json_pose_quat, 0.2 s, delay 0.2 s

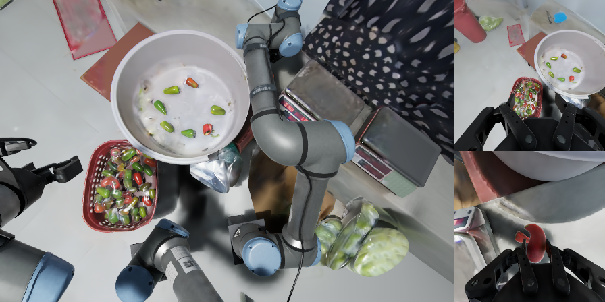R 801 -423 123, -1 0 -100, 88 48 0, 45. L 370 273 473, 48 4 -87, 2 -100 -4, 87. Camera 251 -68 987, 16 -11 -98, -17 -98 8
{"right": {"position": [0.801, -0.423, 0.123], "rotation": [0.003, -0.510, -0.860, 0.000], "gripper": 0.045}, "left": {"position": [0.370, 0.273, 0.473], "rotation": [0.020, -0.968, -0.005, -0.249], "gripper": 0.087}}

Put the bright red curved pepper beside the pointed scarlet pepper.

{"right": {"position": [0.800, -0.423, 0.047], "rotation": [0.003, -0.525, -0.851, 0.000], "gripper": 0.004}}
